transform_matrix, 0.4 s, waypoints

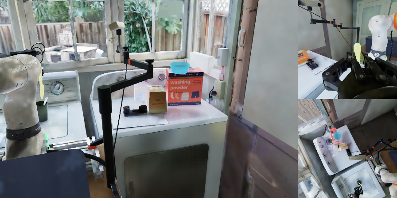R 388 -36 266, -84 -54 -1, -54 84 -2, 21. Camera -921 -194 565, 89 -30 -34, -32 -95 0
matrix: -0.019 -0.536 -0.844 0.388 0.014 0.844 -0.536 -0.036 1.000 -0.022 -0.009 0.266; gripper: 0.021

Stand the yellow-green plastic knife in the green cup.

matrix: 0.030 -0.556 -0.831 0.388 0.011 0.831 -0.556 -0.017 0.999 0.007 0.031 0.265; gripper: 0.000
